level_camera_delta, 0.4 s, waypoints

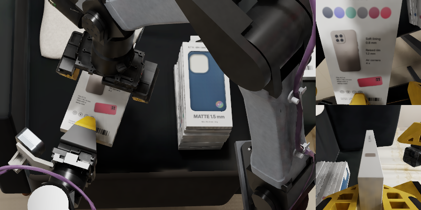R -16 1011 377, 28 1 96, -1 -100 2, 15. L 12 962 434, -3 100 -1, 96 3 -29, 92. Camera 1229, 9 92 38, 100 -10 0

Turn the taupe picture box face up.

R500499500509500530485 L497477515501499497501
